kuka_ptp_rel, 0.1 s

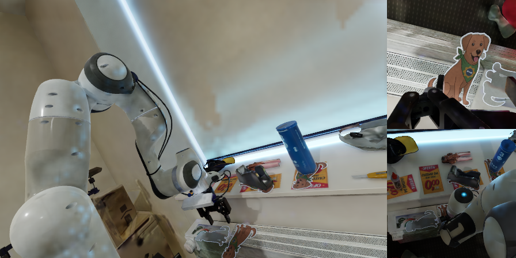R joints 2 24 5 -150 -20 175 6, 403 88 -30, 1 1 -100, -35 94 0, 78. Camera 44 -459 400, 64 77 -4, 67 -59 -45

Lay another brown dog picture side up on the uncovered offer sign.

PTP_REL {A1 1.28, A2 2.96, A3 -0.81, A4 0.65, A5 0.61, A6 2.26, A7 1.47}
GRIP(77.6)
